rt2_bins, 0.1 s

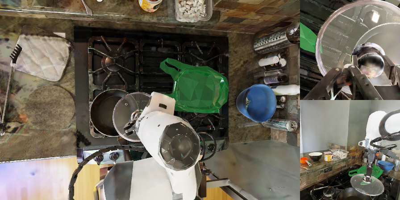R 377 125 204, 1 3 -100, -41 91 2, 44. Camera 452 209 770, -1 -21 -98, 0 -98 21

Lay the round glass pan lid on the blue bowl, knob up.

0 129 116 128 128 128 128 244
